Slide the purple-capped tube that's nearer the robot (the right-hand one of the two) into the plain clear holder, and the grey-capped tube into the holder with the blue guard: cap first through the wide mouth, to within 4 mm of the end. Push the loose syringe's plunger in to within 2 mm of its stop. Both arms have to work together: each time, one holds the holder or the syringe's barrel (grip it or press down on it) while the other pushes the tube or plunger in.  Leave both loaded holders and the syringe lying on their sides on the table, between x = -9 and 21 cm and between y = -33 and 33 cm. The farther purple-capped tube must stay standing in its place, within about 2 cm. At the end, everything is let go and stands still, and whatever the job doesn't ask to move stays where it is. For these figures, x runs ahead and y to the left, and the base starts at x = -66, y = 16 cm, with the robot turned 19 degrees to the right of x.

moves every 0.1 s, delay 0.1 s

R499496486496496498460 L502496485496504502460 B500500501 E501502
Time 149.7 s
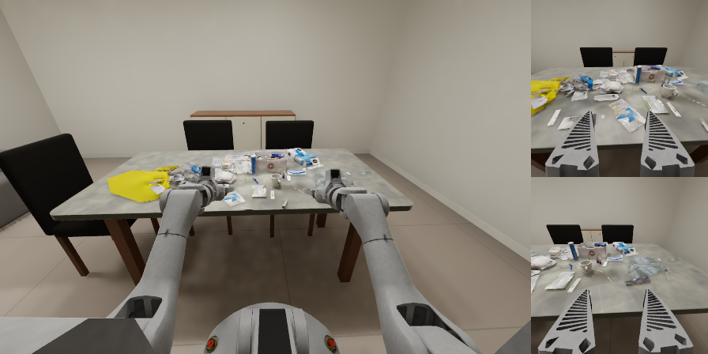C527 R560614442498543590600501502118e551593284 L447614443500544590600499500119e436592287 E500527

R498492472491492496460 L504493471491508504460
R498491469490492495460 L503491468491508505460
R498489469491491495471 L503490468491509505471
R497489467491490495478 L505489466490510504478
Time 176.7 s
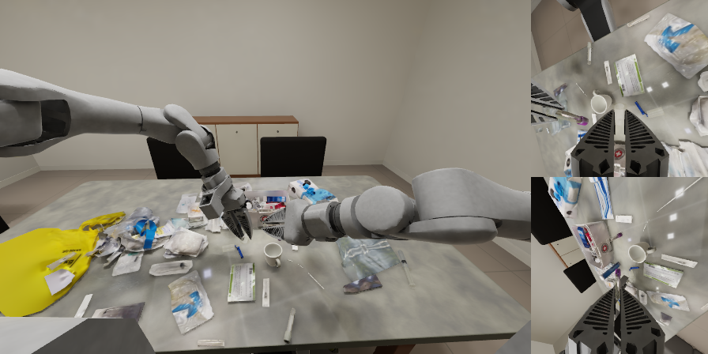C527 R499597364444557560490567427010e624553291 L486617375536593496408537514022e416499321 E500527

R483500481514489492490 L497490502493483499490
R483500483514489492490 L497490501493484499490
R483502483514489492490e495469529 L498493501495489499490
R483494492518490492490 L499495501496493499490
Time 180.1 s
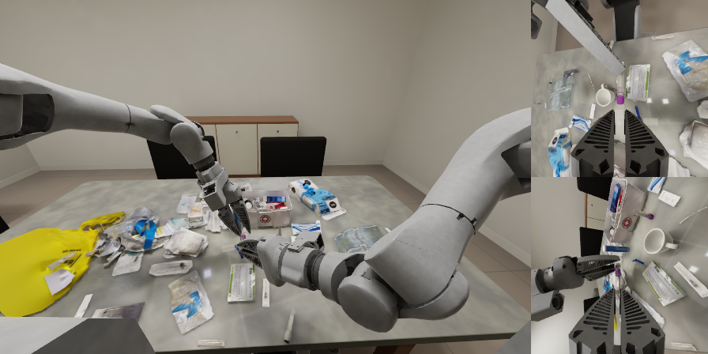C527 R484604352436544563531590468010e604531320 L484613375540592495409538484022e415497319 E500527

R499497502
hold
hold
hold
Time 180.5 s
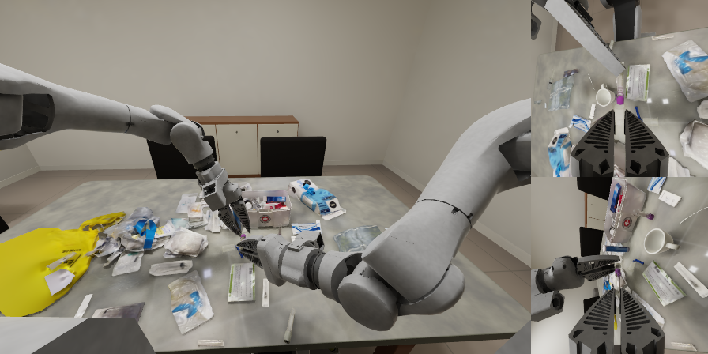C527 R483604352436544563531590469010e603528321 L484613375540592495409538484022e415497319 E500527

R501501501e494489505
Re492487506
R499498501
hold
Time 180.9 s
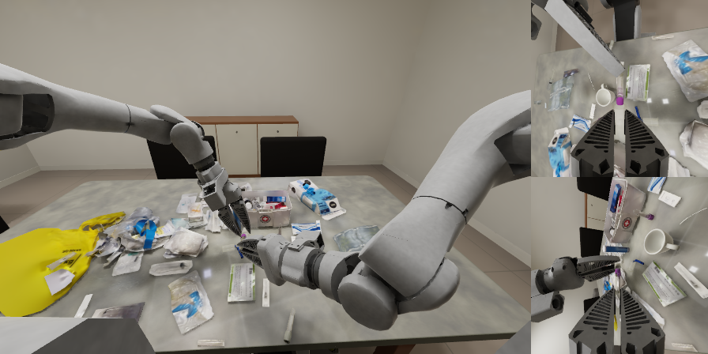C527 R484604352436544563531590469010e601526322 L484613375540592495409538484022e415497319 E500527

hold
hold
hold
hold
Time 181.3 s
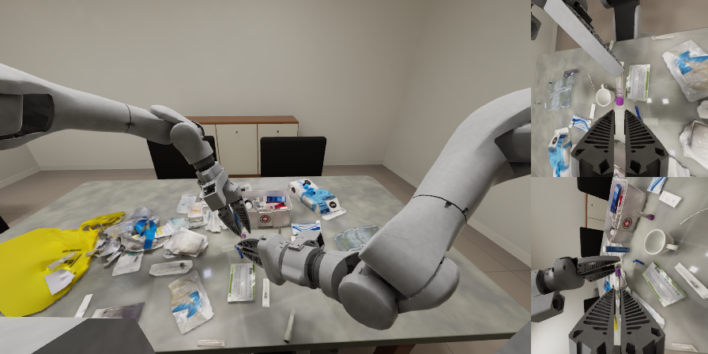C527 R484604353436544563531590469010e601525322 L484613375540592495409538484022e415497319 E500527

hold
hold
hold
R500501501
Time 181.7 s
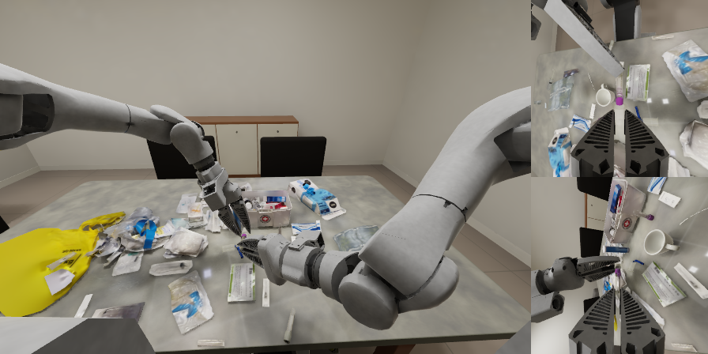C527 R484604353436544563531590469010e601525323 L484613375540592495409538484022e415497319 E500527

R500501502
R500501503
R500501504e495490503
R499501504e494488504
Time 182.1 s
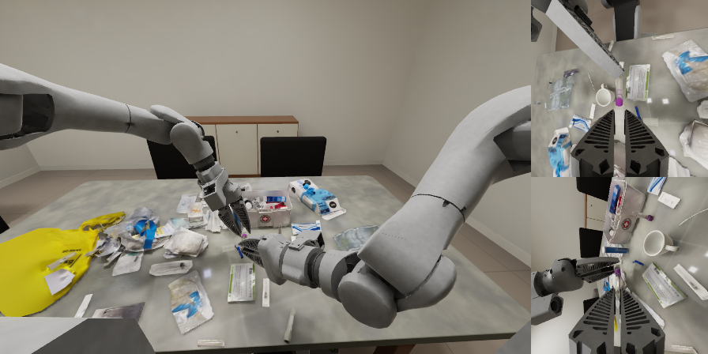C527 R484605353436544563531590468010e600524323 L484613375540592495409538484022e415497319 E500527

R498500505
R499500504
R500500503
hold
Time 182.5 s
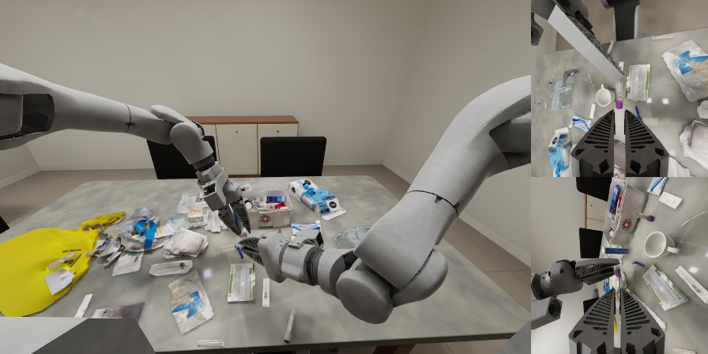C527 R484605355436544563531590468010e599521324 L484613375540592495409538484022e415497319 E500527

hold
hold
hold
hold
hold
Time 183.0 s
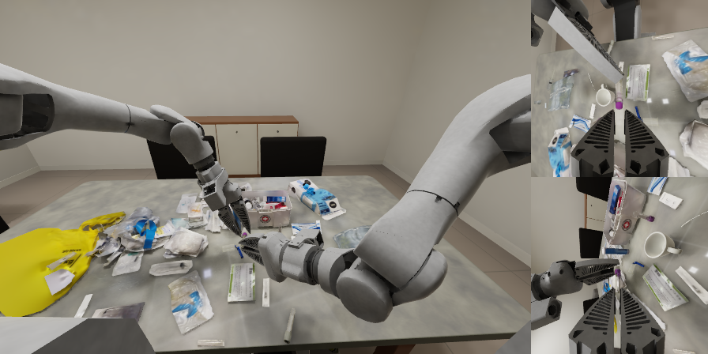C527 R484605355436544563531590469010e599521324 L484613375540592495409538484022e415497319 E500527

hold
R500503508
R500505514
R499504515
R499503512
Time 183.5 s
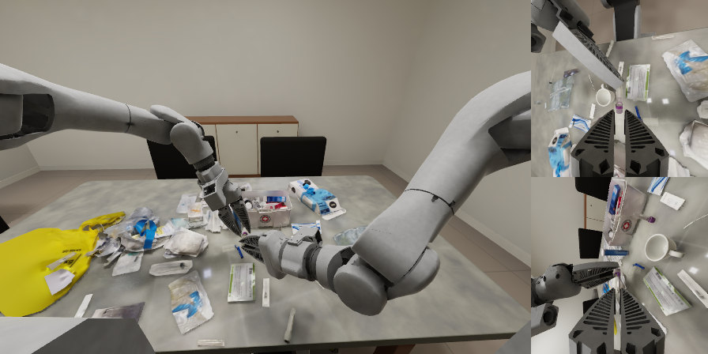C527 R484607359436544563531590469010e599520324 L484613375540592495409538484022e415497319 E500527

R500502510
R500502508
R499502507
R499502506
